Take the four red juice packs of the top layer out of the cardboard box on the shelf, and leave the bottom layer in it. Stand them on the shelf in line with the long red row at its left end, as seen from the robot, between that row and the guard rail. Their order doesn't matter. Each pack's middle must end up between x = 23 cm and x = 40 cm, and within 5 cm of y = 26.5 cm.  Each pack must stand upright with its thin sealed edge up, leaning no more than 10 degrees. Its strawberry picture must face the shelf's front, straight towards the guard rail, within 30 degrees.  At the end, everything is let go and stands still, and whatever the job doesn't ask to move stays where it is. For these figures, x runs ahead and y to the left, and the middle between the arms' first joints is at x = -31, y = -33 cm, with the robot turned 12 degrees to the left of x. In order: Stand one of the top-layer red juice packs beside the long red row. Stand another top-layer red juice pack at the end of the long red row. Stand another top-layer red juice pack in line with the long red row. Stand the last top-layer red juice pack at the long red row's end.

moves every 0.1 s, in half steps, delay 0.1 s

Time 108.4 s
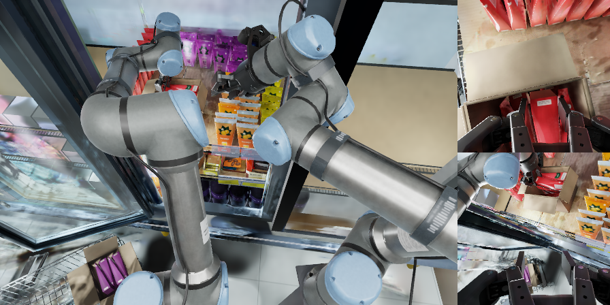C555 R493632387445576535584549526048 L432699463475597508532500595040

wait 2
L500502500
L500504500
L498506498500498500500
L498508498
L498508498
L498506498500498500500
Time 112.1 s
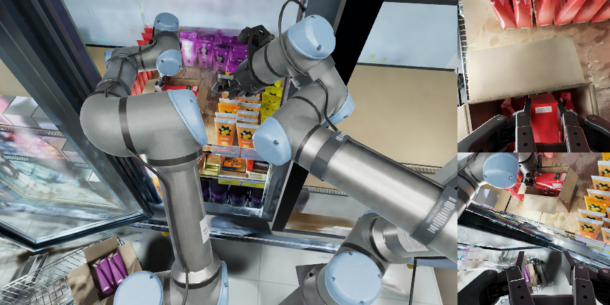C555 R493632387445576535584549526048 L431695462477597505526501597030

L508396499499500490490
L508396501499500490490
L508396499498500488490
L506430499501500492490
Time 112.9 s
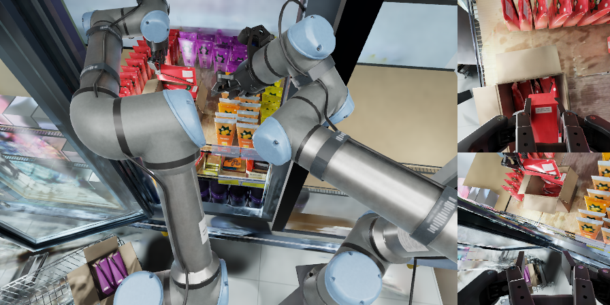C555 R493632387445576535584549526048 L433673462485599504526500597029

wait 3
L538502469491508495490
L624516385472530486490
L722528271446556473490
L673520314459544477490
L672512279454546474490
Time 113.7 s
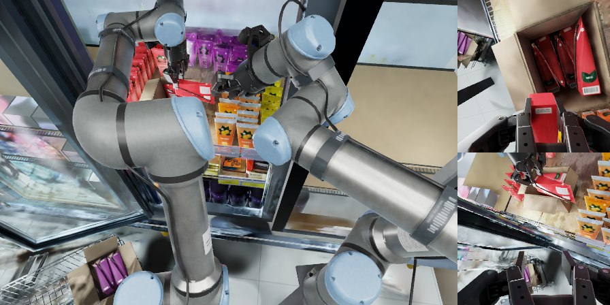C555 R493632387445576535584549526048 L462676432496598483550517585029

L652508266454542474490
L634506291459538477490
L568498376476522487490
L521502459491508495490
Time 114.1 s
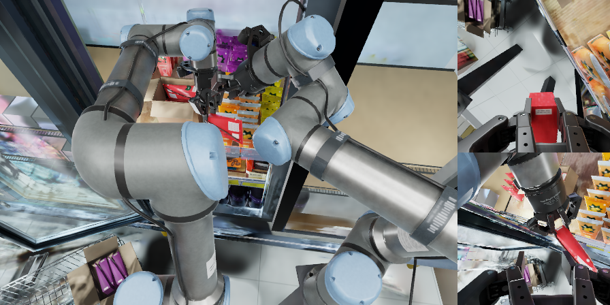C555 R493632387445576535584549526048 L482677403502593463567526570029

L518502465494506497490
hold
hold
hold
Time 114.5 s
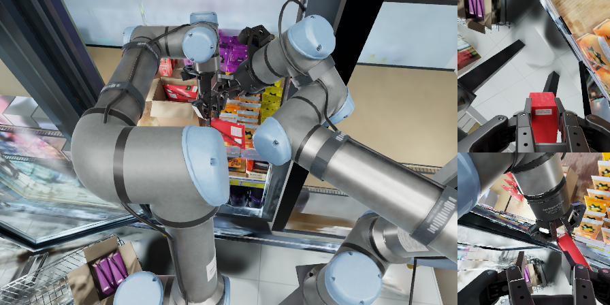C555 R493632387445576535584549526048 L484677398503592460570527567029

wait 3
L492498499502496500490
L471490498506482497490
L443478494513462494490
L416466487521440491490
L394458480527424490490
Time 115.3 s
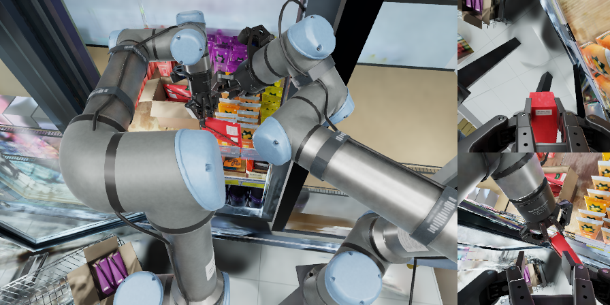C555 R493632387445576535584549526048 L475674397512594468556520581029

L379452472533410488490
L372452463536402485490
L373456452540396483490
L378462446542394482490
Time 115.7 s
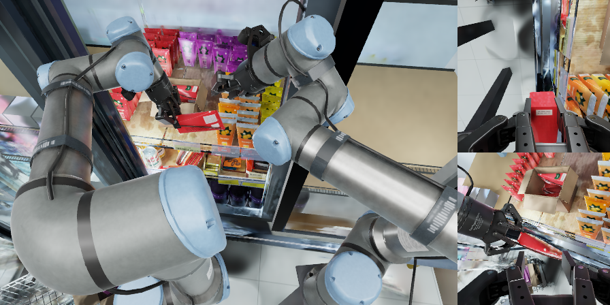C555 R493632387445576535584549526048 L453666390530595503501497600030

L385470443544392482490
L395480441546396482490
L408490444546404484490
L418498448545414486490
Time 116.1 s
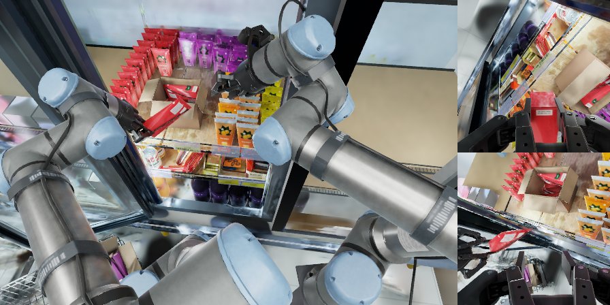C555 R493632387445576535584549526048 L434661380523585548439475575030

L431506455541426489490
L443512463537438491490
L454514470531450494490
L465512480524464495490
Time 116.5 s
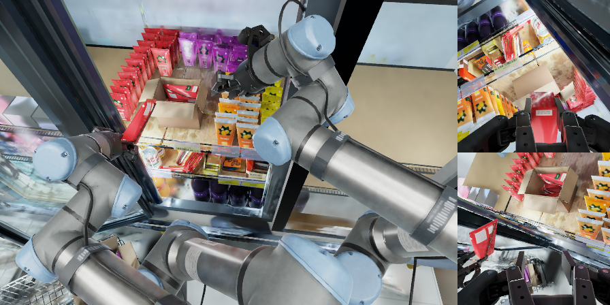C555 R493632387445576535584549526048 L423663373502570572413466536029

L478508487516478496490
L491504495506490499490
hold
hold
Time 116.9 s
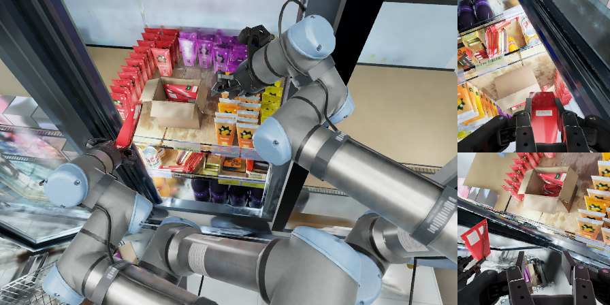C555 R493632387445576535584549526048 L420664371496565576410465525029

hold
hold
R492498501496502501500
R467494508490504499500
R431488515480508499500
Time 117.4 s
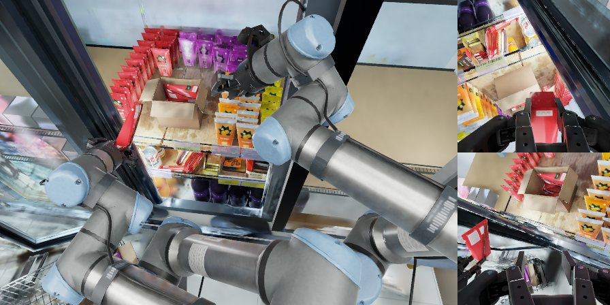C555 R492632387445576535584549524048 L420665371496565576410465525029

R394486520471512496500
R369490519463518495500
R351496516460522491500
R344504511460524489500
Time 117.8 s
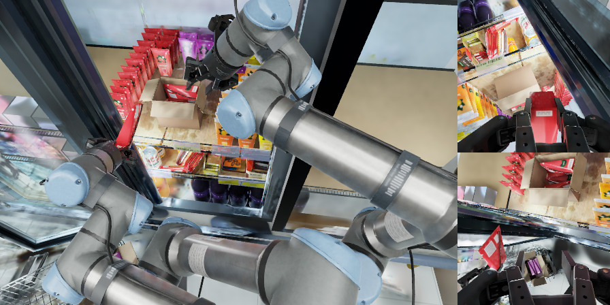C555 R470630391451584523587549505048 L420664371496565576410465525030

R345510502462524487500
R356520495466522486500
R373522489472520486500
R401522487478516489500
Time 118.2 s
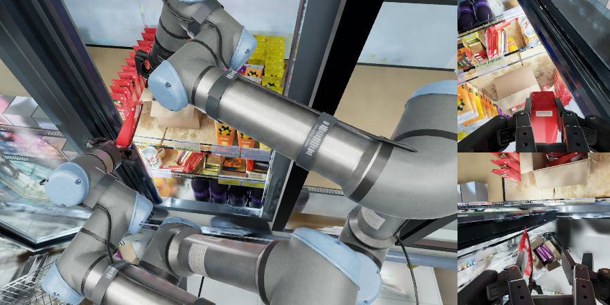C555 R447632391459591512589542484048 L420664371496565576410465525029

R438516490487510492500
R473510496494504497500
R492502497
hold
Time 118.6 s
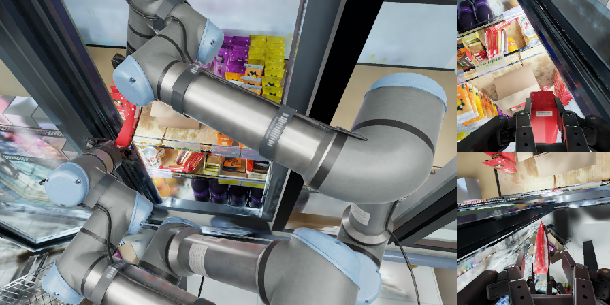C555 R436634390464593506590536476048 L420664371496565576410465525029

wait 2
R488526500
R472572500502500498500
R465594497504500497500
R479564497
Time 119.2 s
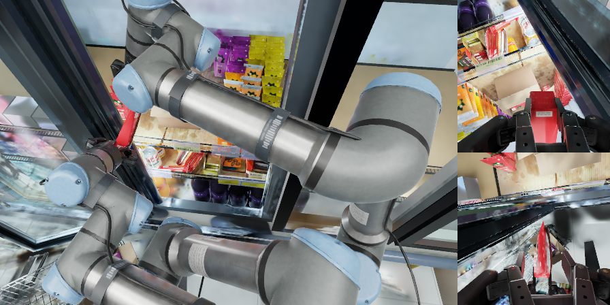C555 R433641390464593507590536476048 L420664371496565576410465525029

R494522499
hold
hold
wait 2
R500500500500500500460
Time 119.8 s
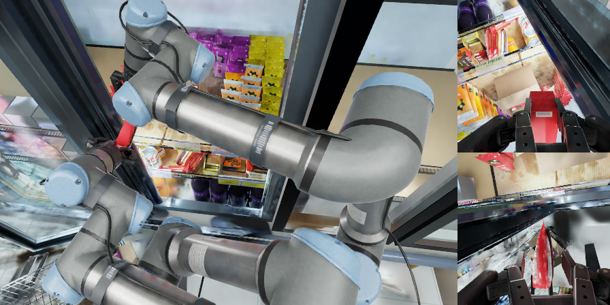C555 R432646390465593508590536476048 L420664371496565576410465525030

R500500500500500500460
R500500500500500500460
R500500500500500500468
R500500500500500500482
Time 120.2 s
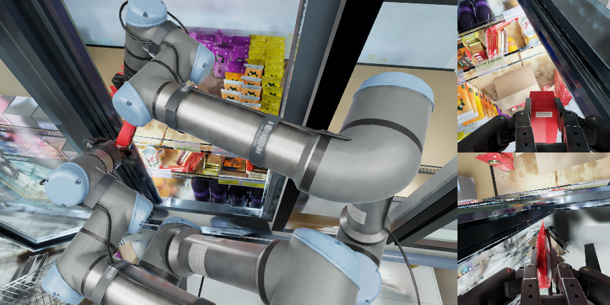C555 R432646390465593508590536476015 L420664371496565576410465525030

R500498500500500500489
R500498500500500500489
R500498500500500500489
L500500500500500500540
L500500500500500500540
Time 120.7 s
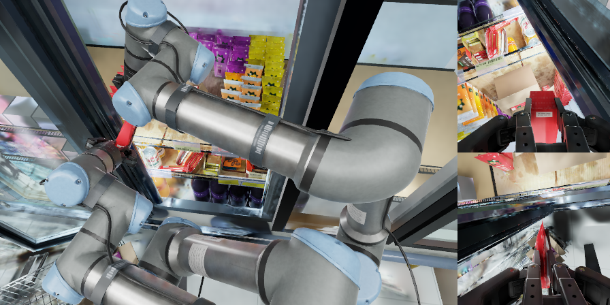C555 R432646390465593508590536476011 L420664371496565576410465525029

L500500500500500500540
L500500500500500500540
L500500500500500500538
L500500500500500500526
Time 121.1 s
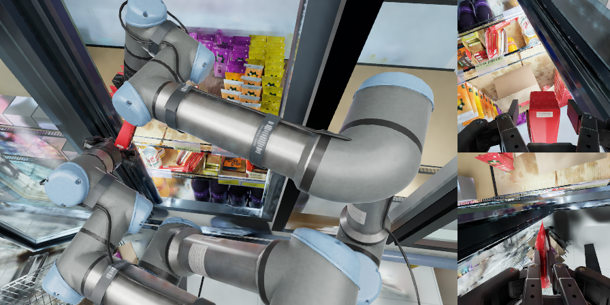C555 R432646390465593508590536476011 L420664371496565576410465525074

L500500500500500500514
hold
hold
hold
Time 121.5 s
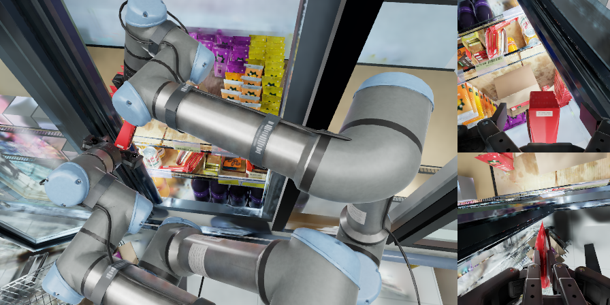C555 R432646390465593508590536476011 L420664371496565576410465525087

R497502506504498501490
R492508527512492502490
R485518556527484504490
R481526585541476507490
R484530605551472507490
R487526617559470504490
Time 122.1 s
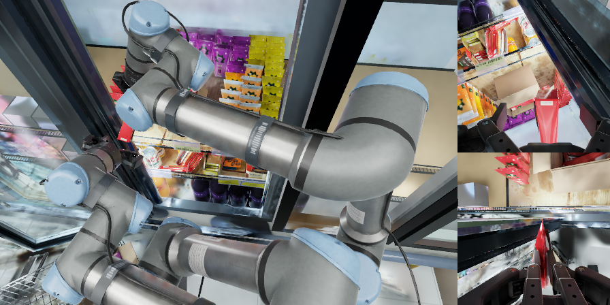C555 R428649403459588524590543497011 L420664371496565576410465525087

R498524621564470499490
R506518618566472495490
R516514609563476492490
R525508594559482490490
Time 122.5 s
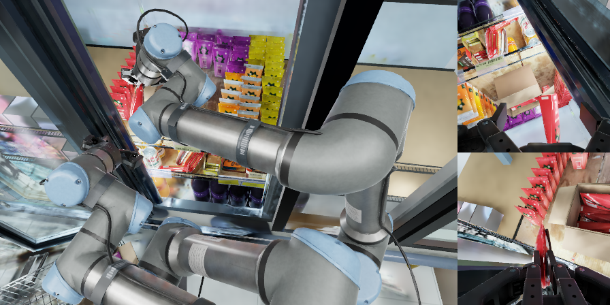C555 R428652424453574549588536530011 L420664371496565576410465525087

R528506577551488489490
R528504557539492491490
R519502536523496493490
R512504515510498497490
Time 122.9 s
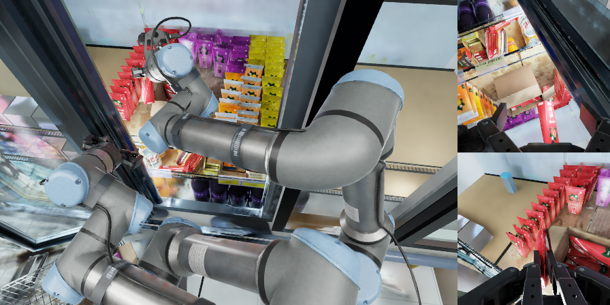C555 R433652435454561564588521543011 L420664371496565576410465525087

R504502503
R502504500
hold
hold
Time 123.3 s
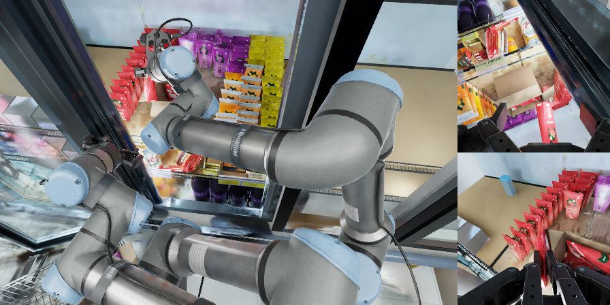C555 R433652436454561564588520544011 L420664371496565576410465525087

R494502503
R479500507499494496490
R453498514501484492490
R428496522500474488490
R411498528500470486490
R399498530500464484490
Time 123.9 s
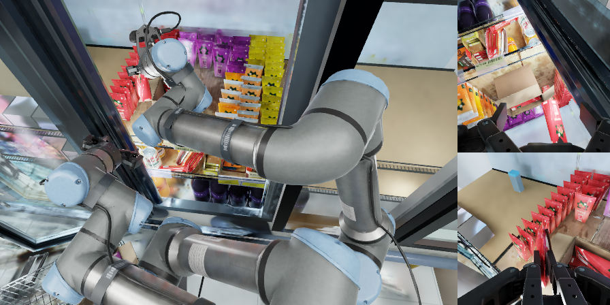C555 R424652438450563560583516553011 L420664371496565576410465525087

R393500528500458482490
R391502529500454482490
R394502524502452484490
R402502519502450486490
